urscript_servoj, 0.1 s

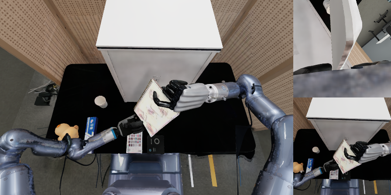R joints 63 -68 16 -48 50 -111 177, 370 -66 515, 36 77 -53, -57 63 52, 32, tips -7 98 114, -21 126 141, -21 85 84, -35 80 71, -51 87 61. L joints -54 -83 7 -100 89 59 -127, 307 -13 336, -3 -66 75, 51 -65 -56, 8, tips -16 106 102, -6 118 133, 6 84 83, 22 84 71, 39 90 64. Camera 193 -25 891, 38 0 -93, -1 -100 0
servoj([1.1082, -1.1844, 0.2814, -0.8394, 0.8788, -1.9415, 3.0979]) # right
rq_move(170) # right
set_thumb([-0.007, 0.098, 0.114]) # right
set_index([-0.021, 0.126, 0.141]) # right
set_middle([-0.021, 0.085, 0.084]) # right
set_ring([-0.035, 0.080, 0.071]) # right
set_little([-0.051, 0.087, 0.061]) # right
servoj([-0.9456, -1.4400, 0.1139, -1.7435, 1.5455, 1.0355, -2.2193]) # left
rq_move(234) # left
set_thumb([-0.016, 0.106, 0.102]) # left
set_index([-0.006, 0.118, 0.133]) # left
set_middle([0.006, 0.084, 0.083]) # left
set_ring([0.022, 0.084, 0.071]) # left
set_little([0.039, 0.090, 0.064]) # left

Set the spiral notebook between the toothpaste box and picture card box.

servoj([1.1091, -1.1818, 0.2768, -0.8394, 0.8668, -1.9359, 3.0974]) # right
rq_move(149) # right
set_thumb([-0.007, 0.098, 0.115]) # right
set_index([-0.021, 0.127, 0.141]) # right
servoj([-0.9453, -1.4399, 0.1095, -1.7427, 1.5479, 1.0439, -2.2196]) # left
rq_move(255) # left
set_index([-0.006, 0.118, 0.134]) # left
